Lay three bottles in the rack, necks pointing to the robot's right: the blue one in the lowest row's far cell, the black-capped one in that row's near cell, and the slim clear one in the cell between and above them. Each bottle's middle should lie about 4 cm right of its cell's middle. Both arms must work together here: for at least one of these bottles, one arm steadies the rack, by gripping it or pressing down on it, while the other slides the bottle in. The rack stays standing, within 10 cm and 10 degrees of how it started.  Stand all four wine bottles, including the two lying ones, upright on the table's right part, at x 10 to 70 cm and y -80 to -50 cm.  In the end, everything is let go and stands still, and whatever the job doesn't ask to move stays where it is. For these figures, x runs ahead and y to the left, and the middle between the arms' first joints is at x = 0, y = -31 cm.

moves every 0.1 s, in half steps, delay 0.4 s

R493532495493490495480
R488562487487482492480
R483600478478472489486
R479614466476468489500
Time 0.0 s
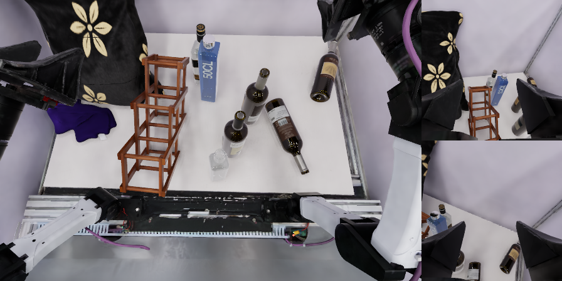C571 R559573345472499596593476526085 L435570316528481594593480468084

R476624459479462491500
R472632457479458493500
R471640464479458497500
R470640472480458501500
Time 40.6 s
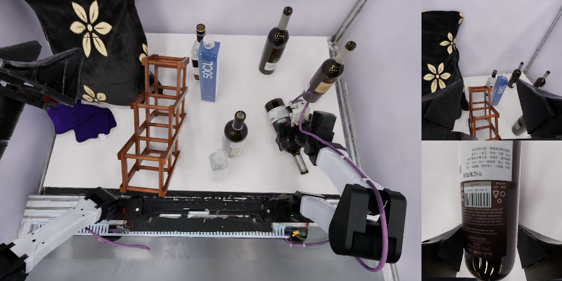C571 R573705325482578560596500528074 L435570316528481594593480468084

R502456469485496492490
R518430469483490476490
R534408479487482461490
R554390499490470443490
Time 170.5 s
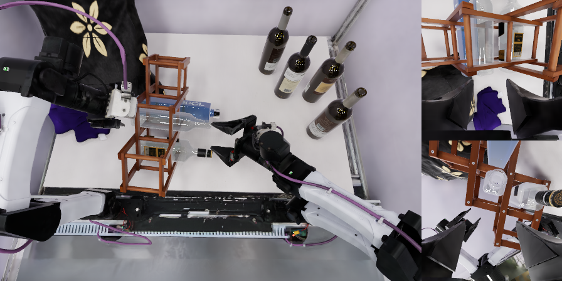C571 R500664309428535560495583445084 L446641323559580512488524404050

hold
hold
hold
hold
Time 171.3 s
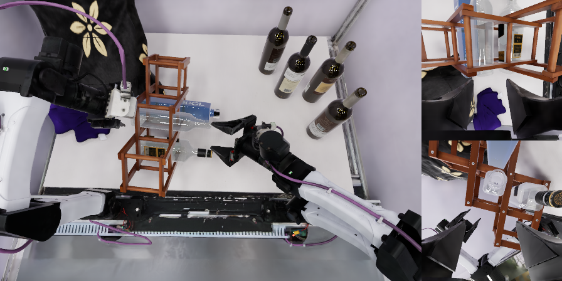C571 R500664309428535560495583445084 L446641323560579512488524404050

hold
hold
hold
hold
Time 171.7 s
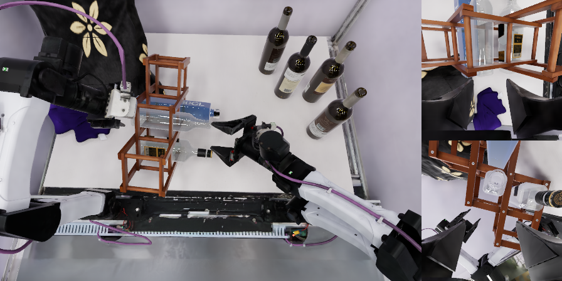C571 R500664309428535560495583445084 L446640323560579512488524404050

done
